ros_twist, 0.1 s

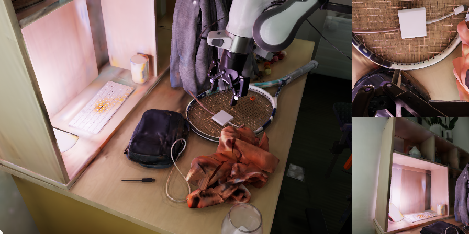R 558 -112 139, 15 14 -98, -65 76 1, 86. Camera 648 722 761, 5 -76 -65, -100 -7 0

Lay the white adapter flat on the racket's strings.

finished: true
